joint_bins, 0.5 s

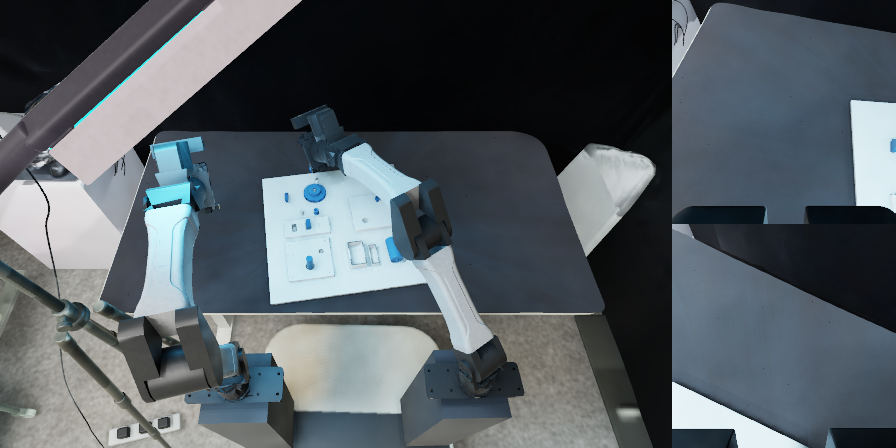R joints 31 146 131 -25 0 0, 553 87 73, 65 39 -65, 52 -85 0, 12. L joints 12 73 65 -36 0 0, 329 317 197, 70 15 -70, 21 -98 0, 0. Camera -194 41 917, 55 -1 -84, -2 -100 0

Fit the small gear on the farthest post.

128 127 123 118 127 128 0 128 128 128 128 128 128 0
